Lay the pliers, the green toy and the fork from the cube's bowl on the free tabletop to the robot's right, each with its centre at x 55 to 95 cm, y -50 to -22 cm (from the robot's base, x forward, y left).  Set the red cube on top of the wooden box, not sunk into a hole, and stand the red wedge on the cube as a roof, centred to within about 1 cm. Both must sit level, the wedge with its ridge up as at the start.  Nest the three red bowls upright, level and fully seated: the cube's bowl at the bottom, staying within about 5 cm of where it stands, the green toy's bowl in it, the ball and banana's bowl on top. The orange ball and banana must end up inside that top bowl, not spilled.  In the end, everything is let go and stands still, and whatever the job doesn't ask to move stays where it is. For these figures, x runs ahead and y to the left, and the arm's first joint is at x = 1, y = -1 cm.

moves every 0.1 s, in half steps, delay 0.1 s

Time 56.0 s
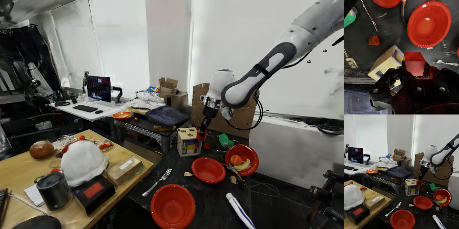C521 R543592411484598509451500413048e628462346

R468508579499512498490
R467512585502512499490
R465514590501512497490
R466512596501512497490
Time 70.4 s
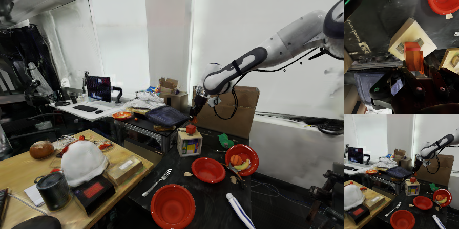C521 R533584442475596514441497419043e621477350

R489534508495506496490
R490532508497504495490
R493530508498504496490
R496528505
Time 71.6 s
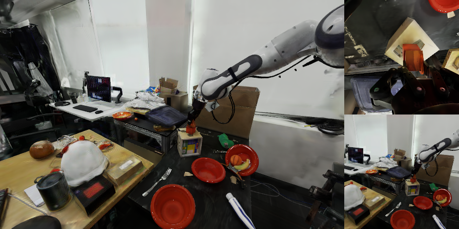C521 R531591442476596513439496421043e619483350

R498510508
R498508505
R502504504
hold
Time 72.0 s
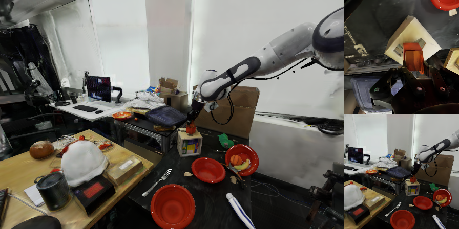C521 R530592443476596514439496421043e618484350

R504498500
R504498500
R504498498
hold
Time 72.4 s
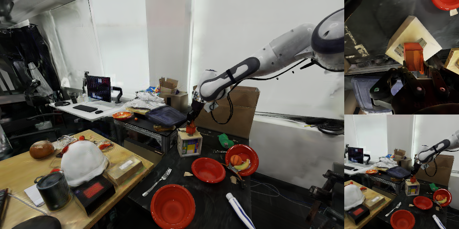C521 R531592443477596514438496421043e617485350

hold
hold
hold
hold
R500498496499500498537
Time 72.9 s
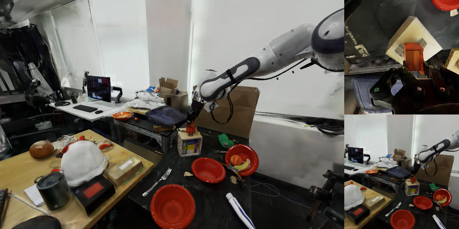C521 R531592443477596514439497421043e617485350

R501498497499500498537
R501498497500500500537
R500498500500500500529
R500498500500500500520
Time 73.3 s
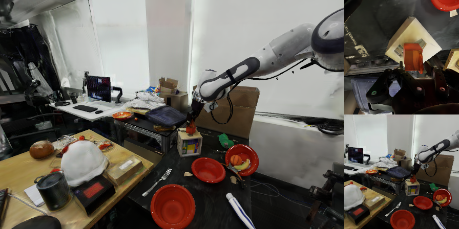C521 R531592443478597513439497421059e617485350

R500498500500500500511
hold
hold
hold
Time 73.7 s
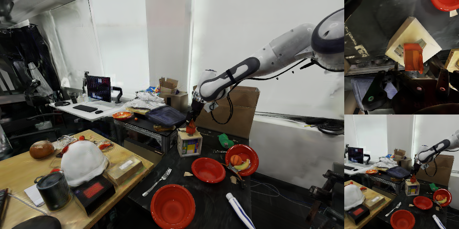C521 R531592443478597513439497421080e617485350

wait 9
R503472496
R504444495
R511436466496502500500
R519440435490502499500
R522464433488502500500
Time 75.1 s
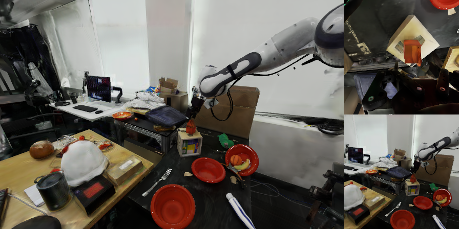C521 R530586443478596514438497422080e618481350

R528494418488502500500
R531518410488504500500
R531532399488504502500
R521526418491504505500
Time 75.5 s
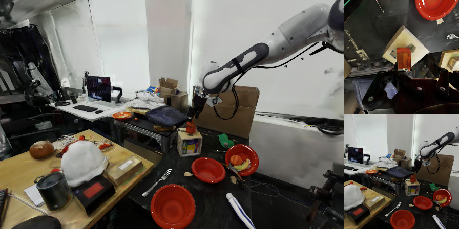C521 R533583435480598510437495422080e620473348

R518524417494504506500
R516522413494504506500
R516524405492504507500
R514516422494504506500
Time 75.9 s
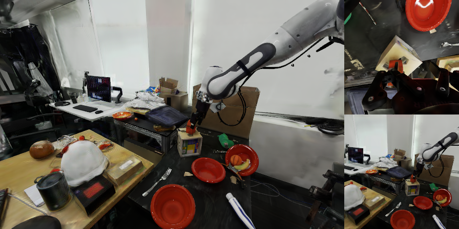C521 R536590421481598506436492424080e622468347

R510516419494504506500
R507518417494506506500
R505524409492506507500
R502518424494504506500
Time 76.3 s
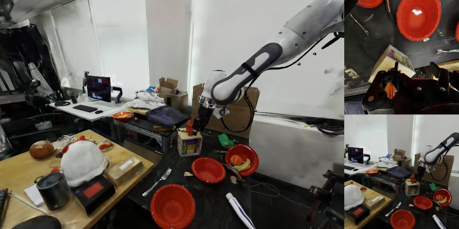C521 R538594410482598502435490425080e623464345

R494518423494504506490
R489518422492506507490
R483522411492506507492
R483516427494506506500
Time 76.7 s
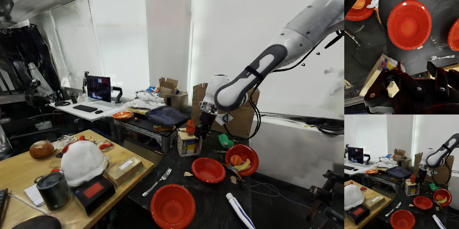C521 R538598400482598498434487426069e623463344

R480518426494506506493
R475520425494506506493
R471524418494506506495
R472518433496506505500
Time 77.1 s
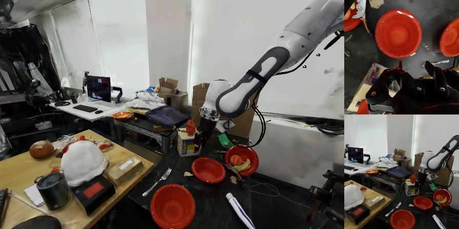C521 R536603387483598494432483429062e620463343

R468522433494506506494
R463526433494506506494
R458532427494506506494
R461530442497506506500
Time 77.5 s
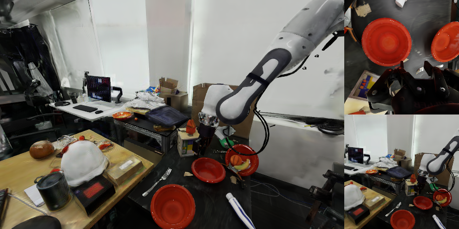C521 R533607376483598490431481430056e617463342

R456534440497506506495
R453536439497506506495
R451538436494506506495
R459532450497506506500
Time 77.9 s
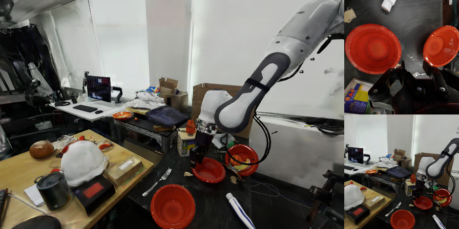C521 R528611366483598487430479432051e613465340

R460530456497506506500
R463528466497506506500
R464526467497506506500
R463524475497506506500
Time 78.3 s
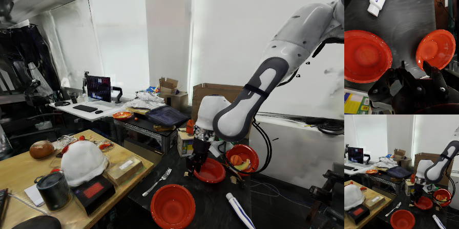C521 R525614359484598485429478433051e610467339

R464520481498506505500
R465518485499506507494
R466516489499504507494
R469516490499504507495
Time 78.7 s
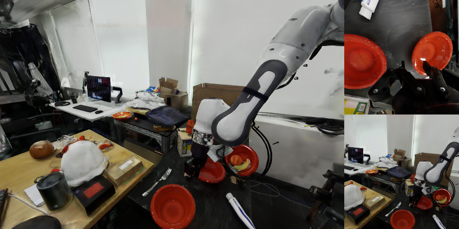C521 R522616354484597483428477434048e607468338

R469516490499504507500
R467516491499504507500
R468516492499504507500
R471514498499504507500
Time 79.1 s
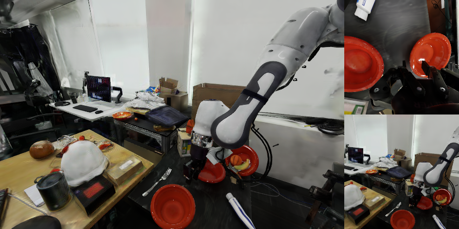C521 R521617352484597483428476435045e606469338

R473512501501504506500
R477510504501504506500e485512494
R477508504501504506500
R477508504501504506500
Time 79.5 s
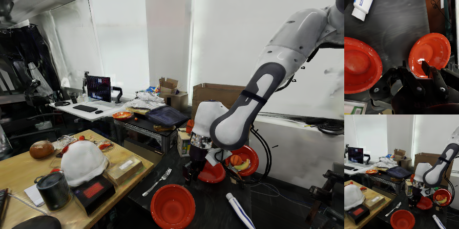C521 R521618351484597482428476435045e605470338

R478508505502502508500
R482508505501500506500
R490508503
R495506503
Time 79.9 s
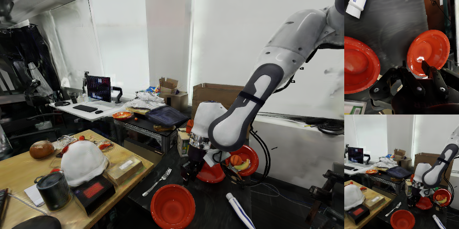C521 R518618351481597483427475437045e604470337

hold
hold
hold
hold
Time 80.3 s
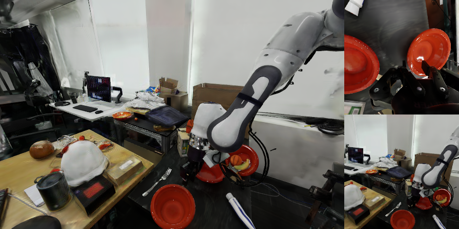C521 R518619352480597483428474436045e604472338

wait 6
R497520495
R492544493
R488562491
R484572493
R485568494
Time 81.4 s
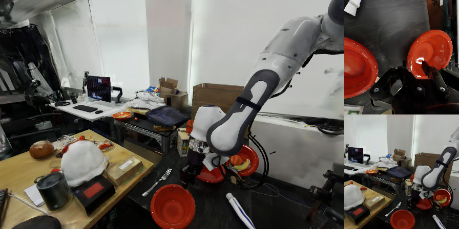C521 R518622350481597482428474436045e603474338

R489560497
R492540502
R494524506
R493512508
